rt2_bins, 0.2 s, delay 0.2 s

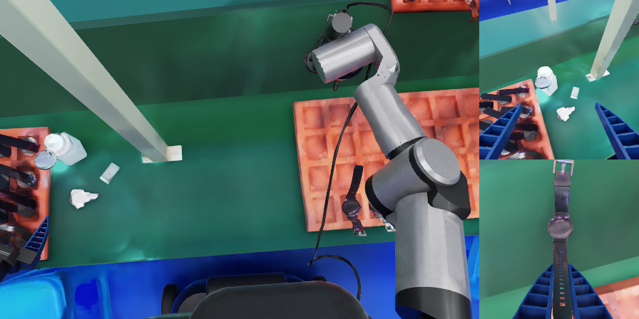R 576 -249 68, 33 -8 -94, -26 -97 -1, 18. L 251 418 240, 77 -30 -56, -37 -93 -2, 102. Camera 182 -4 1040, 18 -1 -98, -8 -100 0

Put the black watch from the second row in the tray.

0 119 131 128 128 128 128 255 128 128 128 128 128 128 0
